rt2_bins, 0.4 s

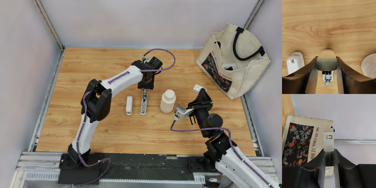R 269 -245 235, 97 22 -1, 1 0 100, 15. L 382 4 90, 43 -1 -90, -7 -100 -2, 29. Camera -174 10 970, 50 2 -86, 2 -100 -1

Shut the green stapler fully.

0 128 128 128 128 128 128 223 115 128 131 126 84 128 206
